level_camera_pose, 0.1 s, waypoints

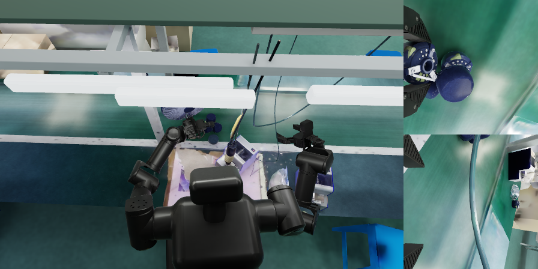R 440 1047 654, -35 57 74, 90 -2 44, 108. L 19 1140 729, 36 81 46, 87 -47 14, 63. Camera 1204, -1 86 51, 100 1 0
R610762414465557574590498544108 L505785432536581546587453514063

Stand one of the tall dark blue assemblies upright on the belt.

L504785432536581546587453514050
